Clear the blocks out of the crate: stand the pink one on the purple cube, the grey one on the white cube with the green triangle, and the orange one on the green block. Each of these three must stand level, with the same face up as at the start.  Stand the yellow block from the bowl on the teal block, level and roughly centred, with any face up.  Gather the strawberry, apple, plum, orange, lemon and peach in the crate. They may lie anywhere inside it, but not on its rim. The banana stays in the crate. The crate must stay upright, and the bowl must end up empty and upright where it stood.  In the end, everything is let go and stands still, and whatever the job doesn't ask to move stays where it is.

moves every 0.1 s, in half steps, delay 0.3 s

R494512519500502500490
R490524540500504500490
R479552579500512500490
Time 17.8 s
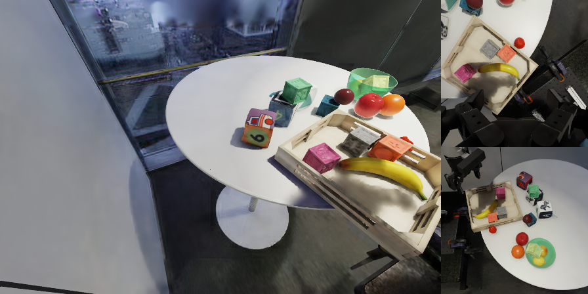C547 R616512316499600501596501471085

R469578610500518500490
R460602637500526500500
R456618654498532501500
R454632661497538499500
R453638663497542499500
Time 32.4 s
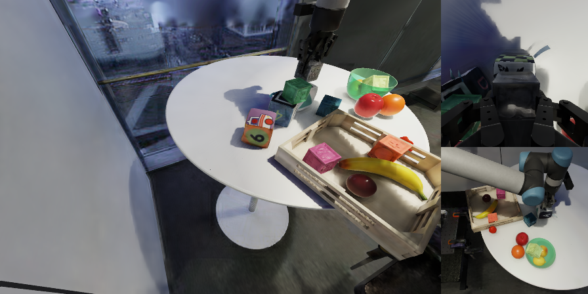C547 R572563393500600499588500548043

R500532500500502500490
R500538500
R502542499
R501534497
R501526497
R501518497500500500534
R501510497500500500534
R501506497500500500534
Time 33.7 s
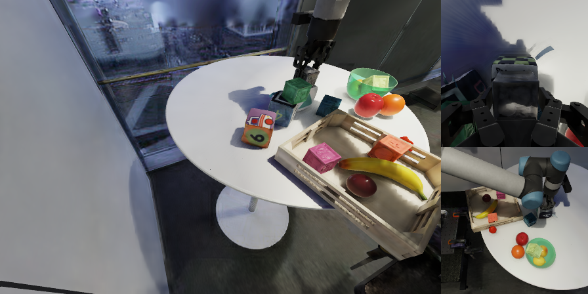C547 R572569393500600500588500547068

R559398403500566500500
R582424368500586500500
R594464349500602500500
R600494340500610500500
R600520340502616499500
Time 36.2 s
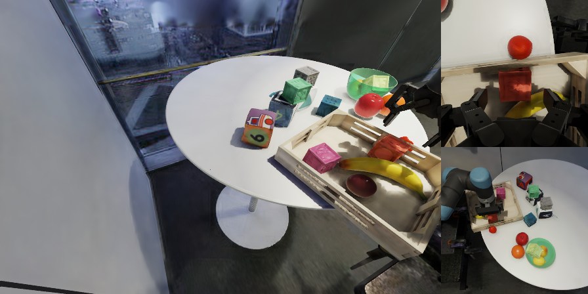C547 R612575327500600499549500413076

R498522501
R496546500502498499500
R497570499
R497588499
R497582499
R497574497
R499552496500498500491
R499536496500498500491
R499520496500498500480
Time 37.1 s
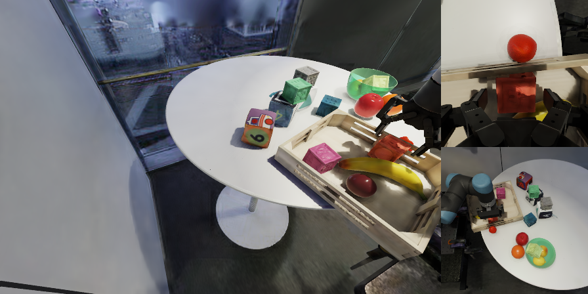C547 R611584328500600500549500413076

R499512496500500500480
R499506498500500500460
R499502498500500500460
R499498498500500500460
R499494498500500500460
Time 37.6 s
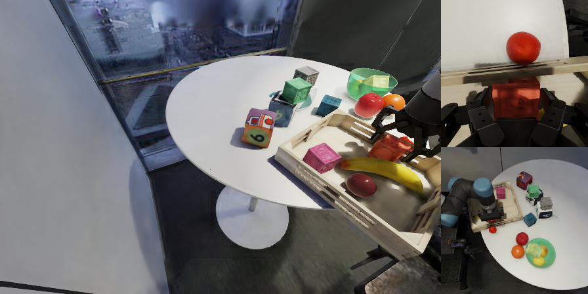C547 R611589328500600500550500413063

R485472499500500500460
R470452501498500501460
R438416505498500501460
R409386509500502500460
R382368532500504500490
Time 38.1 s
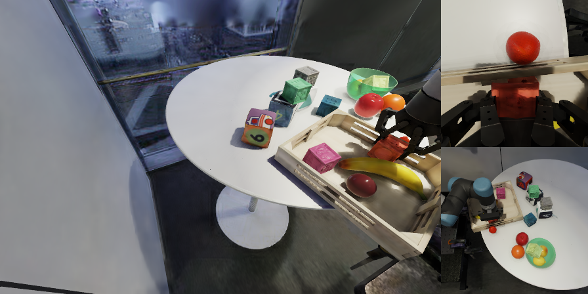C547 R611588327500600500550500413042

R362360555
R354366583500508500490
R347372605500508500490
R348386624500508500490
R349398637500508500490
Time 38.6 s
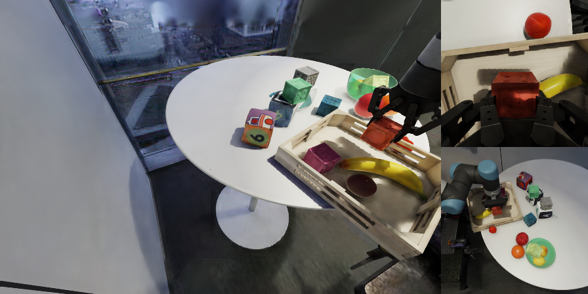C547 R598573331500600500548500413042

R351410649500508500490
R354420656500508500490
R368436649500508500490
R383450637500506500490
R408472608
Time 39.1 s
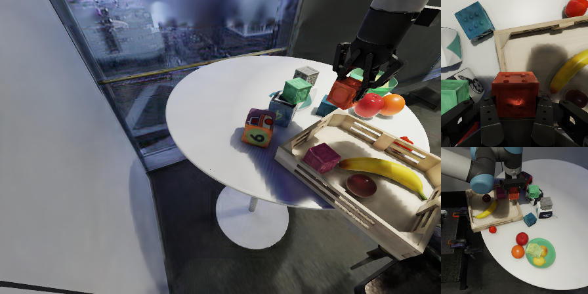C547 R576556350500600500545500411042

R431488582
R453496552
R473500530
R484500515
R492498507
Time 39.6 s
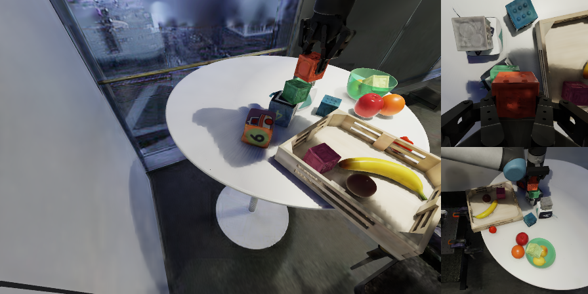C547 R560550369500600500542500409042

R494498502
R496498501
R496498500
hold
hold
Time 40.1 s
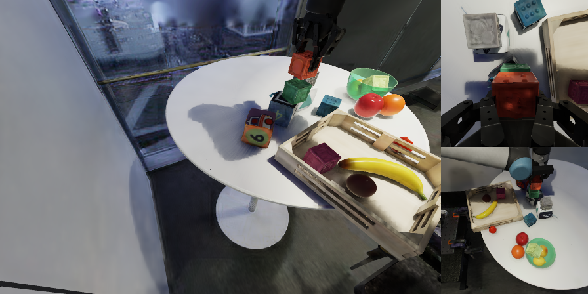C547 R558550372500600500542500409042

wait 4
R501516502
R501532502
R501538502
R500542500
R502532499
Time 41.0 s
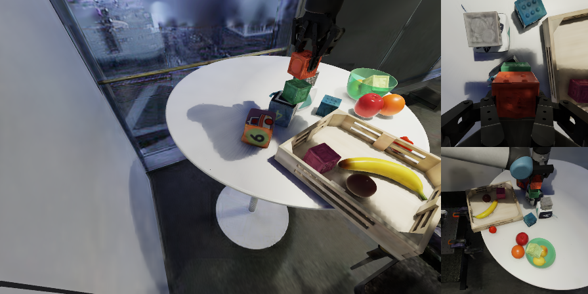C547 R557550372500600500542500409042

R502524499
R502514499500500500534
R502508499500500500534
R502504499500500500534
R502500499500500500534
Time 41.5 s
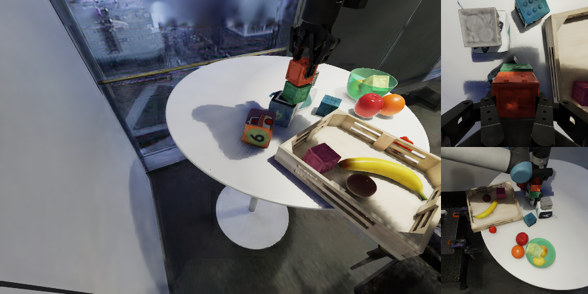C547 R557555372500600500542500409042

R502476499500500500531
R500450500500500500516
R526414512495490504500
R549382522490480508500
R595390543484466515500
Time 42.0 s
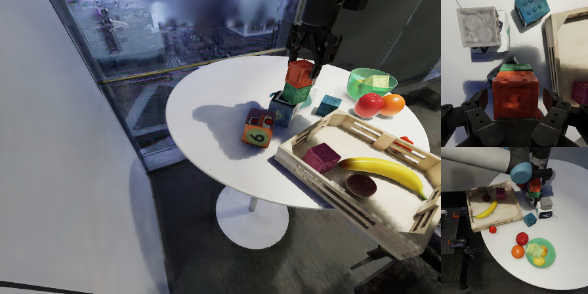C547 R557555372500600500542500409076

R633406558480456520500
R664438570475446524500
R682464578470438528500
R691490581467432532500
R696510582464428535500
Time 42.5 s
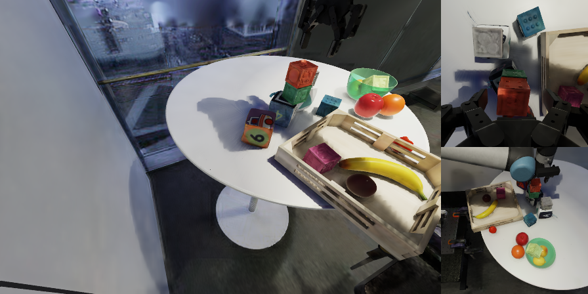C547 R566543376496600493553496415076

R698528581462426536500
R700538580462424536500
R697550579462426536500
R696556577464426535500
R695566573465432532500
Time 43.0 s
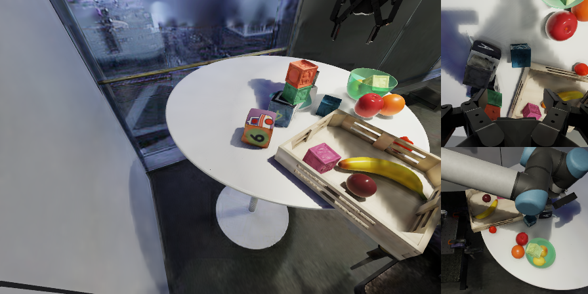C547 R594542388487595472580494440076

R692574572466436530500
R671574561473446525500
R650574552478456521500
R614564536484468515500
R583556522489478511500
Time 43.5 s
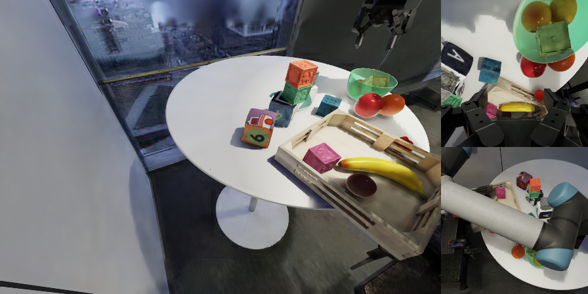C547 R622551399486585449597501474076

R554540512492486507500
R533526507495492504500
R519514504
R511506502
R509502501
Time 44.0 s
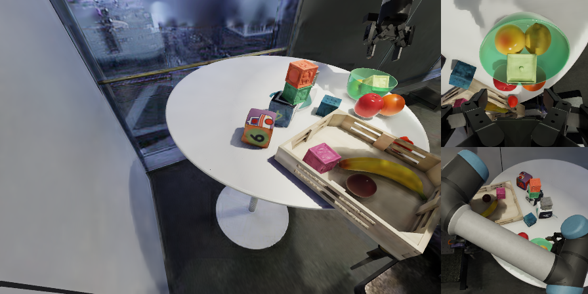C547 R638560404488580440599507490076

R507500502
R506498500
R504498500
hold
hold
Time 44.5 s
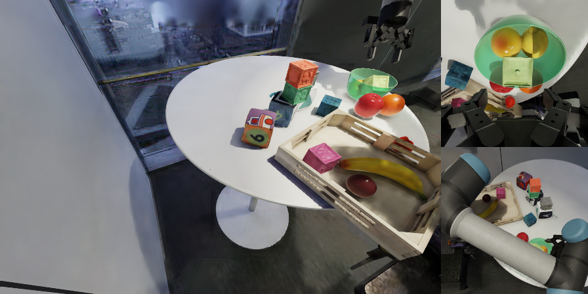C547 R639561405489579440599508492076

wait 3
R496518491500502500500
R495534482501506497500
R494564466501506497500
R492586456501508497500
R491588454501506497500
R490584457
